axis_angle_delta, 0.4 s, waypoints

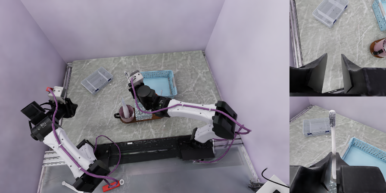R 292 40 268, 87 46 -16, 48 -88 7, 9. L 207 347 261, 85 -21 -48, -23 -97 2, 34. Camera -148 -1 940, 47 -3 -88, -10 -100 -2

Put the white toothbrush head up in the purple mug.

right position: -5.8 4.6 -1.1; rotation: 0.84 -0.49 0.22 7.9; gripper: 0.0
left rotation: -0.70 0.69 0.18 0.1; gripper: 3.4
